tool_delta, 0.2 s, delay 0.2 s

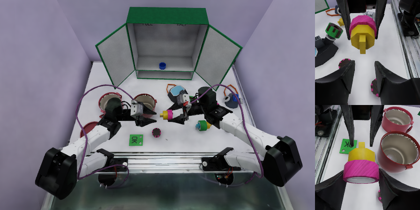R 57 650 309, -98 21 -5, -7 -9 99, 52. L -20 655 301, 100 6 4, 3 9 -100, 36. Camera 850, 0 87 49, 100 0 0

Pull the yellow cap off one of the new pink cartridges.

R500500500500500500459 L514492515502502503499
